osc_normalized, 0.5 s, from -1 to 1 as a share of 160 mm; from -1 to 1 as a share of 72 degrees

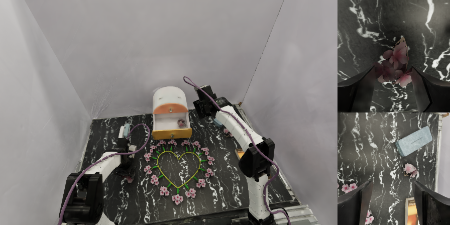R 520 -203 240, 72 -22 -65, 6 -92 38, 67. L 289 273 39, 21 -2 -98, -21 -98 -2, 55. Camera -93 58 892, 69 -4 -72, -8 -100 -3

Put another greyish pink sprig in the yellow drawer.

[0.047, -0.718, -0.467, -0.190, 0.270, 0.391, -0.52, 0.141, -0.156, 0.836, -0.084, -0.350, 0.192, -0.15]
